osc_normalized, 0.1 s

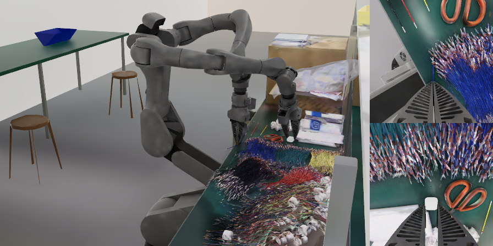R 355 144 28, 9 37 -92, -98 21 -1, 27. L 130 14 15, 1 0 -100, 88 -47 1, 0. Base. Camera 533 -1840 797, -32 88 -34, 94 34 0

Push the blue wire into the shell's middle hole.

[0.000, 0.000, 0.000, 0.000, 0.000, 0.000, 1.00, 0.001, 0.013, 0.005, -0.001, -0.002, 0.005, 1.00, 0.000, 0.000, 0.000]
